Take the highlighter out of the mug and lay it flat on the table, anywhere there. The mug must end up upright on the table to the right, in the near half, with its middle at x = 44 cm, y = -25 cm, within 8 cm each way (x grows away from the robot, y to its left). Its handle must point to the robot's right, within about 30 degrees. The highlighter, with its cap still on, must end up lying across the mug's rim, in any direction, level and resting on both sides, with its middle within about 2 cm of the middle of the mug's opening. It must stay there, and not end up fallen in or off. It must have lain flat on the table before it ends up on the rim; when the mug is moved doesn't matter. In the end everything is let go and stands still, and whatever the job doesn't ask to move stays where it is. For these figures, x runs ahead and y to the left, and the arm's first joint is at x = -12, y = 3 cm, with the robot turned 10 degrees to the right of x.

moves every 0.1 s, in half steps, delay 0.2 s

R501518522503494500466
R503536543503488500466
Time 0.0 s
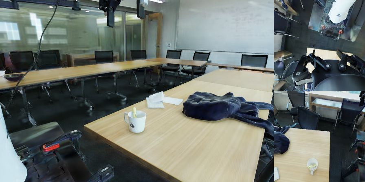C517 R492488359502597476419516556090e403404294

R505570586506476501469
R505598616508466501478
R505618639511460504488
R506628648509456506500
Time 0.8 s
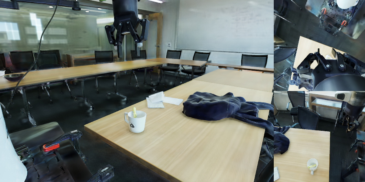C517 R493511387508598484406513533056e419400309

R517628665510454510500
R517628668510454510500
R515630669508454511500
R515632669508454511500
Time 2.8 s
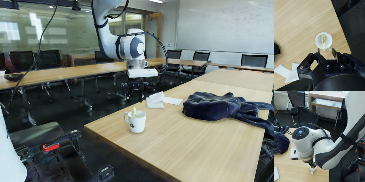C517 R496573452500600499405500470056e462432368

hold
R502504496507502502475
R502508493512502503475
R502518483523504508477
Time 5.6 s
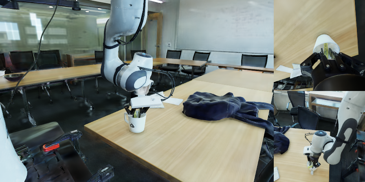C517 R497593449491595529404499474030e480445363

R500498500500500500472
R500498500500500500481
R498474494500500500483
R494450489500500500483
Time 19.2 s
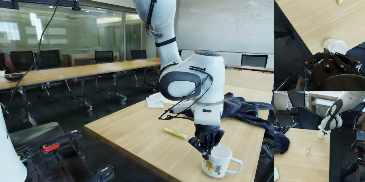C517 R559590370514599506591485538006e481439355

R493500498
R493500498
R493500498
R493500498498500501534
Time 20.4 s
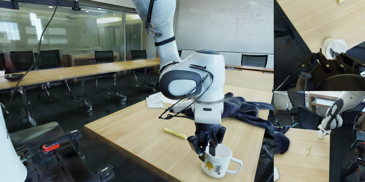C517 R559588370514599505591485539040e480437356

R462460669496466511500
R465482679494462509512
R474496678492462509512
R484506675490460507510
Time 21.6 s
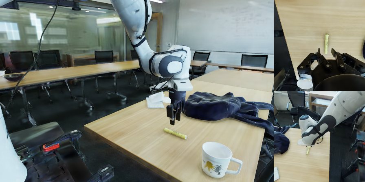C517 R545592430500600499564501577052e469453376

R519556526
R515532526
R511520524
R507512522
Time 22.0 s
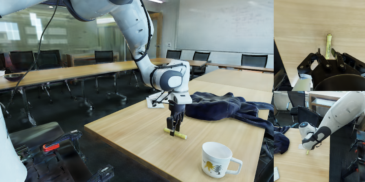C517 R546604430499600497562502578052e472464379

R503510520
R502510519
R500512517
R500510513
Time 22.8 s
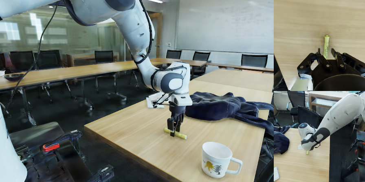C517 R547606433499600499562501578052e473468379

hold
hold
hold
hold
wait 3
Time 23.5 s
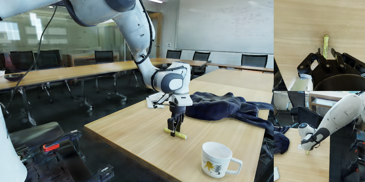C517 R547607434500600500562501578052e473468378

hold
R499498498500500500460
R499498498500500500460
R499498498500500500460
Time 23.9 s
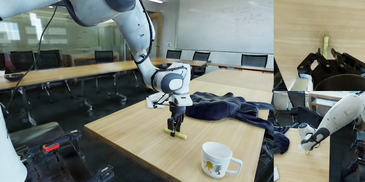C517 R547607434499600500563501578051e473468378

R499498498499498498460
R499498498499498498469
R499498498499500498478
R499474498499500498483
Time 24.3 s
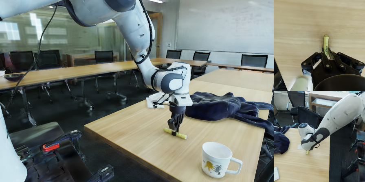C517 R547607434499600500562501578019e473468378

R499452498499500498483
R504410479499500498483
R508374461
R519372413
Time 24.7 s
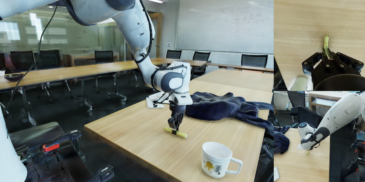C517 R547604434500600500562500578016e473466378

R529382373
R534412339
R536438322
R539452320
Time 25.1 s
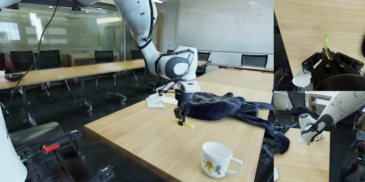C517 R553588425501600500562499578016e472453374

R543458325
R545460333
R547460339
R542480366
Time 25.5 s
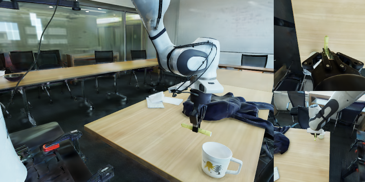C517 R560582398498600499563502578016e476442364

R537500389
R525516434
R514526469
R510526497
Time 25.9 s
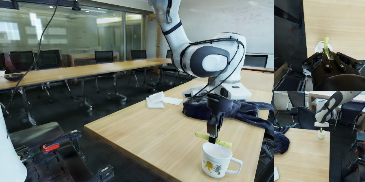C517 R566580376498600499563502578016e480438356

R510528507
R513522508
R515516504
R518510501
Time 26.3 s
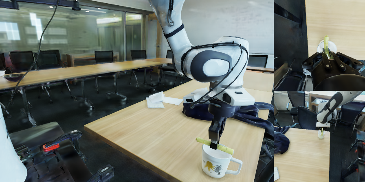C517 R566582374497600499562503578016e482439355

R520506503
R520506503
R520506503
R517506502
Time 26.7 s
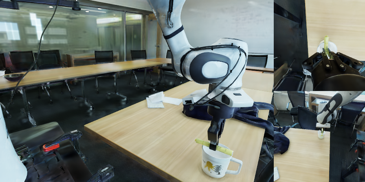C517 R565583374498600499562502578016e482439355

R513506500
R510504503
R507502502
R502500503
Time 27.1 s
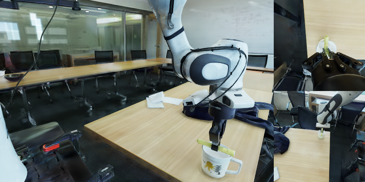C517 R567584374500600499562501578016e483440355

hold
hold
hold
hold
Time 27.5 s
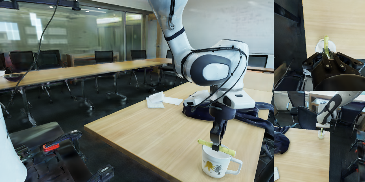C517 R568584374500600500562500578016e483440355

R499498498501500502535
R499498498501500502535
R499498498500500500535
R497498500500500500527
R498482501500500500518
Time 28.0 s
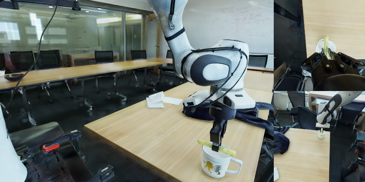C517 R568584374500600500562500578029e483440355

R498466501500500500510
R497434500
R494404499
R488382494
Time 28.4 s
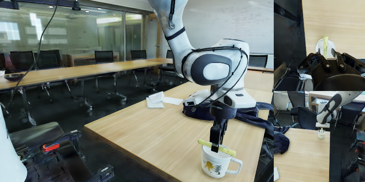C517 R569583375501600500562499578052e483439354

R483372490
R475392486495500504500
R471416484494502505500
R470450483494502505500
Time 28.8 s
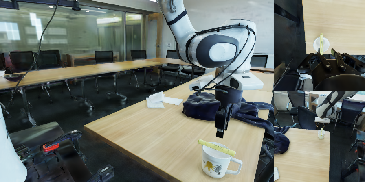C517 R571569376502600502562497579052e479433352

R472474483492504503500
R475488484492504503500
R478494484492504503500
R479492486491504502500
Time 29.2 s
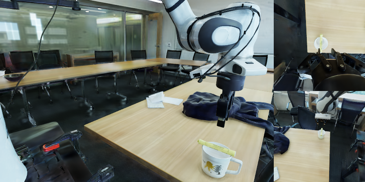C517 R570561376501600503561497579052e476428350

R482490486491504502500
R483490490494504502500
R486490495
R493492498
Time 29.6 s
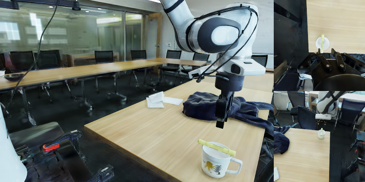C517 R569561375500600500561500579052e475428350

R498496497
hold
hold
R503504500
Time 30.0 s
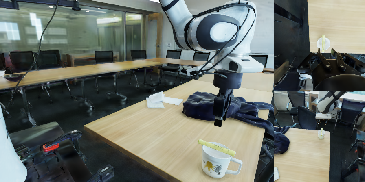C517 R567560374499600500562501578052e474426350

R504502502
R504502502
R504502502
R504502502
R504502502
R504502502
R504502502
R504502502
R504502502
R504502502
R504502502
R504504502
R503504500
R501504502
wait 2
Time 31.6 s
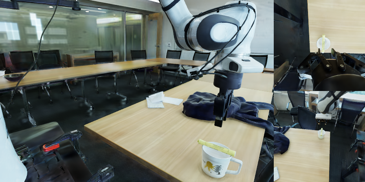C517 R568560374499600499562501578052e474427350

done
